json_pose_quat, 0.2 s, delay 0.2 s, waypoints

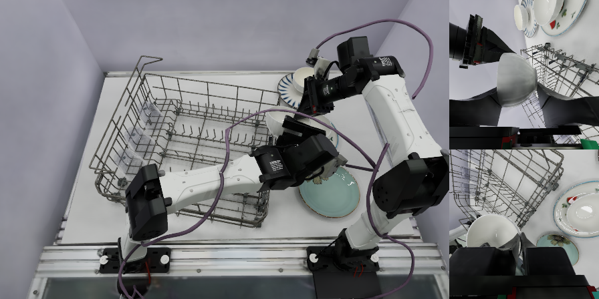R 354 -170 247, 28 61 -74, 37 -78 -50, 6. L 290 -126 260, 83 -32 -46, -42 19 -89, 64. Camera -111 44 856, 50 0 -87, -1 -100 0
{"right": {"position": [0.354, -0.170, 0.247], "rotation": [0.299, -0.923, -0.138, -0.197], "gripper": 0.006}, "left": {"position": [0.290, -0.126, 0.260], "rotation": [0.299, -0.474, 0.710, -0.426], "gripper": 0.064}}

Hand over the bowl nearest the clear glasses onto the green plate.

{"right": {"position": [0.354, -0.171, 0.250], "rotation": [0.299, -0.922, -0.136, -0.204], "gripper": 0.000}, "left": {"position": [0.290, -0.126, 0.262], "rotation": [0.303, -0.477, 0.704, -0.430], "gripper": 0.088}}
